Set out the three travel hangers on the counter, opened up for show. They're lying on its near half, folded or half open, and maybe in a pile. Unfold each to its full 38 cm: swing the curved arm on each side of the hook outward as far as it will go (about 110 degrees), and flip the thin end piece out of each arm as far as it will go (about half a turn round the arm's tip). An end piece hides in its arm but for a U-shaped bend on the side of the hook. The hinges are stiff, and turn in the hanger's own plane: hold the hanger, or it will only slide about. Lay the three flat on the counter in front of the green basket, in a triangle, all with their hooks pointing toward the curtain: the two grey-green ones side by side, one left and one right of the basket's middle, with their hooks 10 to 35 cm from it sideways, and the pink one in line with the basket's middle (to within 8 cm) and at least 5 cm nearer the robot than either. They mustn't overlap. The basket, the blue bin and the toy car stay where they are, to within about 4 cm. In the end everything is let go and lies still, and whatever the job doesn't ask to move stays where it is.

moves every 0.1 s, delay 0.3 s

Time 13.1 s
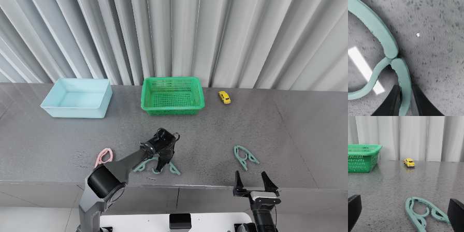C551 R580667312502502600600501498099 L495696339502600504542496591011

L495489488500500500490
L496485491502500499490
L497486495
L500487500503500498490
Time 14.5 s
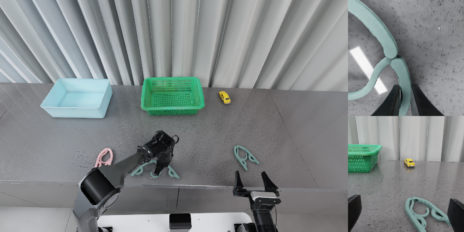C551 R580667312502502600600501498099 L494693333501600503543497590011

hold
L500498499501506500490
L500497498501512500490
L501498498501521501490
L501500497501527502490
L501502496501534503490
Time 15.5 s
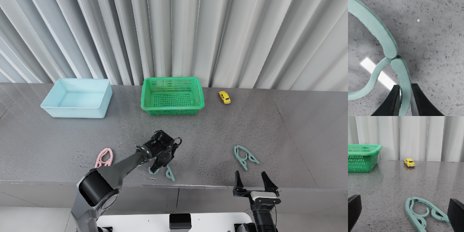C551 R580667312502502600600501498099 L494691333502600504570496572011

R497494503494498509460 L502503492501556505490
R494489506490497515460 L502503492502559505490
R491481508488497520460 L502503491501560505490
R488478512485497524460 L503504492501561504490
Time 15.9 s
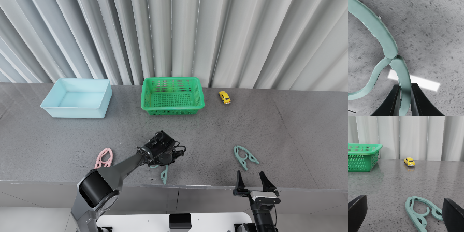C551 R579667313502504600600503498076 L496691332502600504597498525011

R485478515482498527463 L503504492502562504490
R481481519478499530479 L503503492502562504490
R478484521476500531500 L504503492502562504490
R473489524472502531500 L504503494502561503490
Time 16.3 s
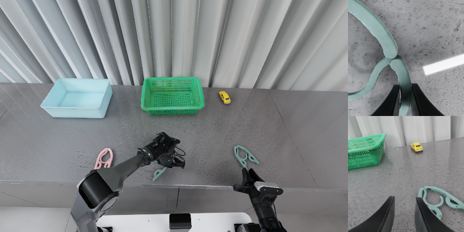C551 R576665315496521598597523499014 L497691330501600503591501459011

R469493526470503531500 L504503494502560503490
R466499527467506530500 L504503494502557503490
R464505526465507527500 L505503494502554502490
R460511523463509525500 L505503494501550502490
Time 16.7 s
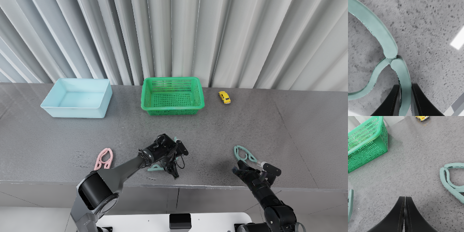C551 R569663322485547587584553486000 L498691327500600503544503410011

R458515520462510523500 L504503494501546502490
R457520515462511520500 L504504495501541502490
R457522510462511518500 L504505495500536502490
R459523503463511514500 L504508495499529502490
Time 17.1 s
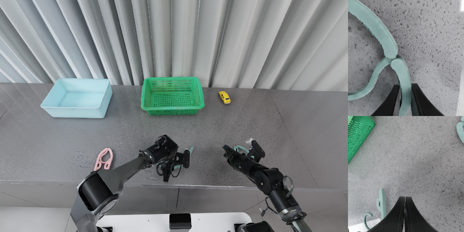C551 R557667332475573563564562454000 L498691326500600504486504401011

R461523498464511511500 L503511496499524502490
R465520493468510508500 L502515497498515503490
R468518489470509507500 L502517497497508503490
R474512486474506505500 L502517498498503502490
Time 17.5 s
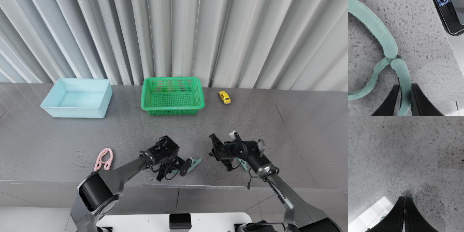C551 R544679338468589533545545423000 L499691325500600504450503414011

R478506484478505504500 L502515498
R486496483485502503500 L503511498
R492488483491500502500 L503510499
R496483484495498502500 L504509500
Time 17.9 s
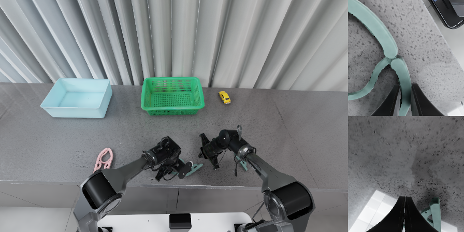C551 R535690340467594510533521408000 L498694324498600502442500419011

R497482484496497502500 L504508500
R498482484496497502500 L504508500
R498482484496497502500 L504508500
R499484485497497502500 L504507501
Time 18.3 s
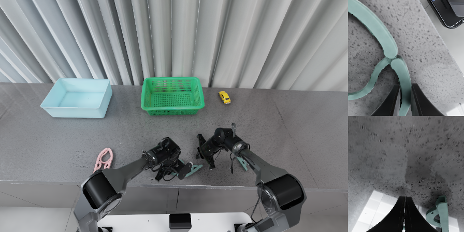C551 R533692340467594505529515406000 L498695324498600501442500419011

R499488487497498502500 L504504501
R500493491498498501500 L502503501
R500497494 L501503500
R501499498 L501503500
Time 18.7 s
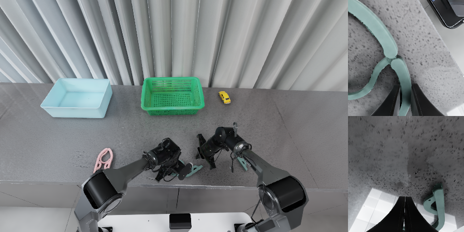C551 R532689338465594503530514406000 L498696324498600501441499419011

L500502500
L500502500
L500502500
L500502500
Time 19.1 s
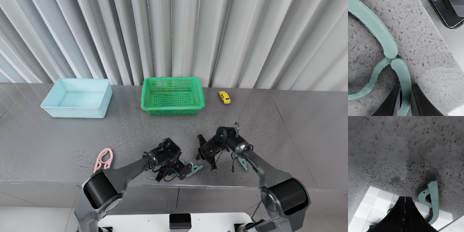C551 R532688336465594501532513406000 L499696324498600502441500419011

R500507499498505500500
R499514498496509500500
R499519498496509500500 L500499500
R499523500498506500500 L500496500
R499522501 L498496500499491500490
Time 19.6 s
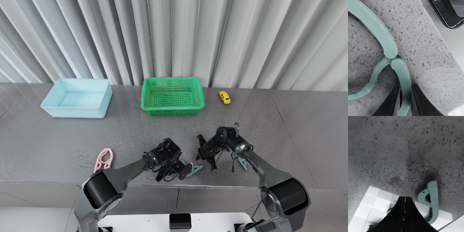C551 R532688336465594500531512406000 L499696324498600502441500419011

R499521501 L497496502499482500490
R501517498497506499500 L495497504500471499490
R503514495495511499500 L493496505500464499490
R504511495494513500500 L492496506500459499490
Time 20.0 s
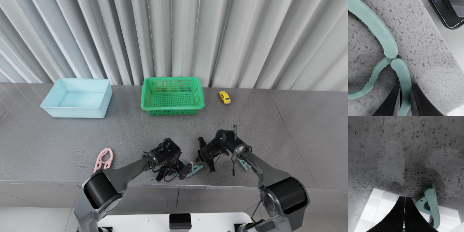C551 R532692335464593501525510404000 L499696324498600502444500417011

R504509495494513501500 L489496508500455499490
R502507494496508502500 L487496510500453499490
R500505495498505503500 L486496510500453499490
R496503494499503504500 L486496510500455499490
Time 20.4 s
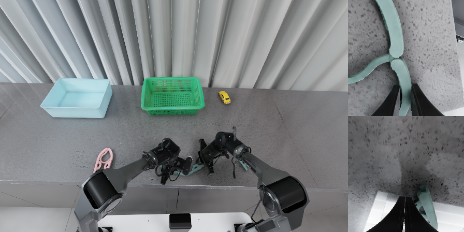C551 R533695334464593500516506401000 L499696324498600501476500403011

R493503492500502504500 L486496510501456499490
R489503490500501504500 L486496510501459499490
R485504487500500504500 L487496510500462499490
R481504486499500504500 L487496509500467499490
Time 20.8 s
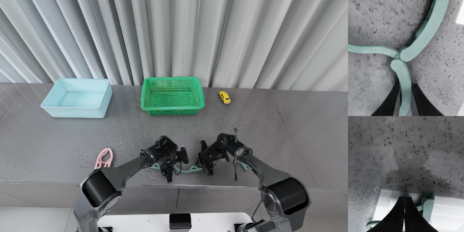C551 R532695332461592500510504401000 L496696327497600500525501403011

R479505485499500504500 L488496508500471500490
R480505486499500503500 L492496505500481500490
R481506487 L494496503500489500490
R487505490 L496496502501495500490
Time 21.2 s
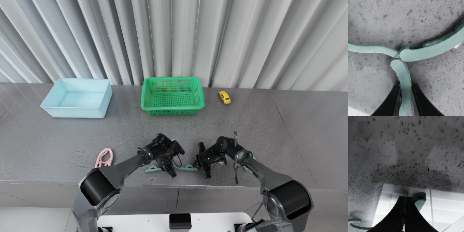C551 R528694330456590501510506401000 L494696330498600500559501419011

R493505493 L497496501501497500490
R501496502 L497497501
R505488509 L496498501
R496486508 L497500501
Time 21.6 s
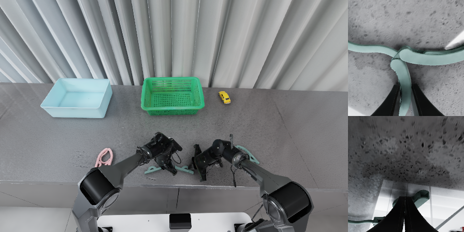C551 R523694327454589501510507401000 L493696331498600500568502427011

R487489504 L497501501
R479497499 L497501500
R476503497497501499500 L497500500
R483506497 L498500500
